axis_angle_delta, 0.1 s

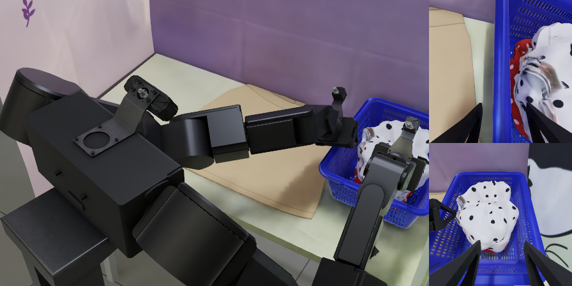R 684 -230 198, 84 19 -51, 22 -98 0, 53. L 761 -44 90, 65 -12 -75, 22 -91 34, 53. Base. Camera -208 -582 1027, 52 54 -66, 72 -69 0

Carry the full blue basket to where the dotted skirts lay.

right gripper: 5.4
left position: -0.3 -0.7 0.1; rotation: -0.30 0.41 -0.87 0.8; gripper: 5.4
base: 0.0 0.0 0.0
